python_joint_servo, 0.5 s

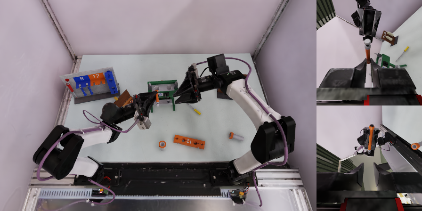R joints 19 89 77 -40 -71 56, 242 -44 314, -12 96 -25, -24 -27 -93, 32. L joints -31 79 24 71 39 55, 280 40 269, 31 -92 22, -33 -32 -89, 10. Camera -179 16 960, 51 2 -86, 1 -100 -1
right.servo_j([0.328, 1.546, 1.336, -0.694, -1.247, 0.971])
right.gripper.move(0.032)
left.servo_j([-0.533, 1.383, 0.410, 1.245, 0.687, 0.965])
left.gripper.move(0.010)

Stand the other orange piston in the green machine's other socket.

left.servo_j([-0.601, 1.378, 0.501, 1.138, 0.688, 1.070])
left.gripper.move(0.000)
